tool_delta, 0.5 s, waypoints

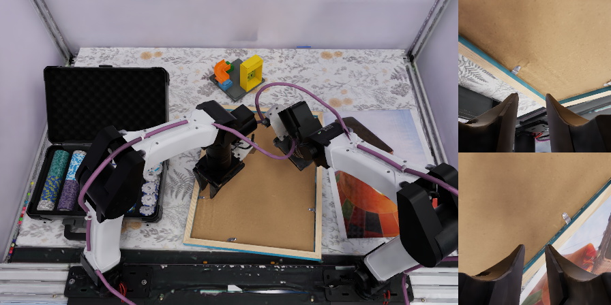R 169 842 492, -7 84 54, 73 -33 60, 25. L -67 859 405, -2 100 -5, 72 -2 -70, 31. Camera 929, -2 86 51, 100 2 0

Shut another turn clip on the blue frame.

R561536542475533544510 L460580502499506449503
